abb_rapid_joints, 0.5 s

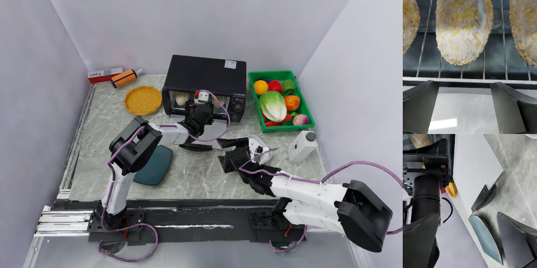R joints 49 64 22 7 30 110, 254 -94 114, 84 21 -51, -49 -12 -86, 81. L joints -43 125 76 22 -35 -15, 469 -9 67, 92 -8 -37, -10 -99 -2, 71. Camera -120 11 855, 51 -3 -86, -2 -100 2
T_ROB_R: MoveAbsJ [49.5,64.2,21.5,6.7,30.0,110.3], vmax, fine, tool0;
T_ROB_R: g_MoveTo 80.7;
T_ROB_L: MoveAbsJ [-43.2,124.8,76.0,22.1,-34.7,-14.6], vmax, fine, tool0;
T_ROB_L: g_MoveTo 71.4;

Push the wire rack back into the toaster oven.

T_ROB_R: g_MoveTo 81.6;
T_ROB_L: MoveAbsJ [-46.5,115.1,67.6,18.5,-37.9,-17.5], vmax, fine, tool0;
T_ROB_L: g_MoveTo 71.6;
